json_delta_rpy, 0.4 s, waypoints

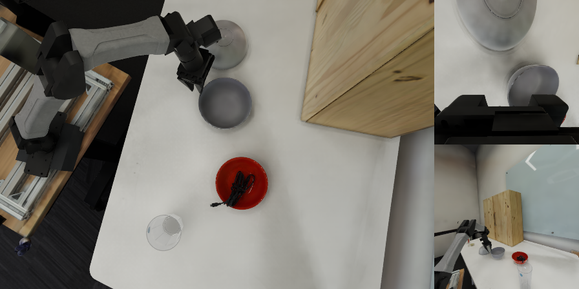R 396 261 99, 22 -3 -97, 96 -17 22, 28. Camera 527 -3 916, -4 14 -99, 97 23 0

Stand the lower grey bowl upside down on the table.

{"arm": {"position": {"x": 11.2, "y": -0.7, "z": -35.7}, "rotation": {"roll": 0.4, "pitch": -0.3, "yaw": -0.1}}}
